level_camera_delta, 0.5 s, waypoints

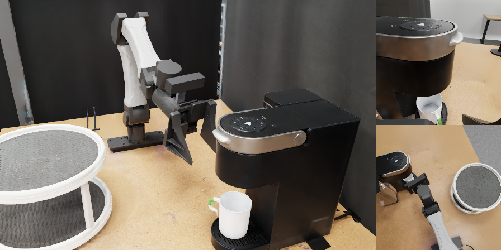R 39 408 654, 56 25 -79, -81 -1 -58, 74. Camera 603, 1 45 89, 100 -1 0

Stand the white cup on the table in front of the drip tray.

R524527492478488485501
